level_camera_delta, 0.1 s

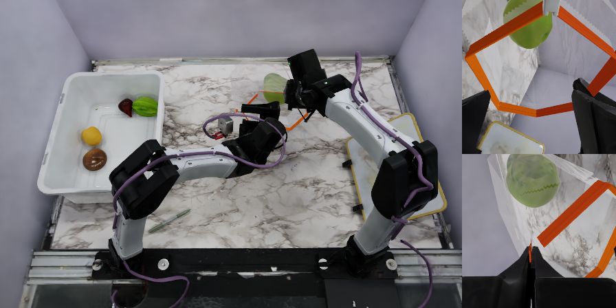R 152 754 625, 6 76 65, -6 65 -76, 2. L 101 801 573, 10 36 93, 6 -93 36, 91. Camera 970, -1 87 50, 100 2 0

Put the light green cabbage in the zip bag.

R500500500500500500498 L478456474501500498501
